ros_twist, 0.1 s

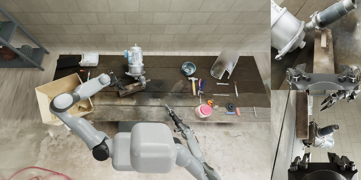R 339 -246 119, 82 57 2, -1 -1 100, 46. L 523 123 156, 22 -53 -82, -93 -37 -1, 89. Camera 66 13 1278, 34 2 -94, 1 -100 -1

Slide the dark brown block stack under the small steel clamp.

right_twist: {linear: {x: 0.000, y: 0.000, z: 0.000}, angular: {x: 0.00, y: 0.00, z: 0.00}}
right_gripper: {position: 0.046}
left_twist: {linear: {x: 0.003, y: 0.001, z: 0.000}, angular: {x: 0.00, y: 0.00, z: 0.00}}
left_gripper: {position: 0.089}
